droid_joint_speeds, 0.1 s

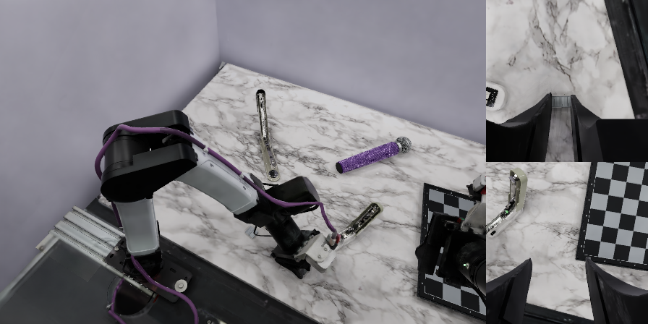R joints 25 50 49 -42 8 7, 234 -209 195, 71 20 -68, 27 -96 0, 59. L joints -49 99 41 2 41 42, 161 -12 20, -20 -75 -63, -97 24 2, 21. Camera -111 -6 726, 54 29 -79, 47 -88 -1

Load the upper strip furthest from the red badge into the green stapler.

[0.00, 0.00, 0.00, 0.00, 0.00, 0.00, 0.29, 0.00, -0.23, 0.01, -0.06, 0.00, 0.00, 0.83]
